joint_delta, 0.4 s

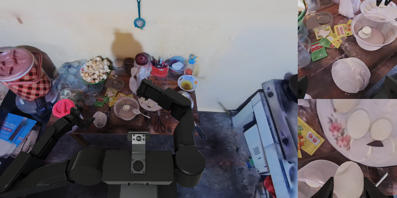R joints -68 4 77 -60 -100 -74 62, 527 0 117, -5 16 -99, -38 -91 -13, 38. L joints -28 -69 15 118 67 -16 -32, 341 331 228, 66 -49 -57, -59 -80 0, 99. Camera -131 -30 1219, 51 -1 -86, 1 -100 1

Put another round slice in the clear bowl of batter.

R424453611406530582538497
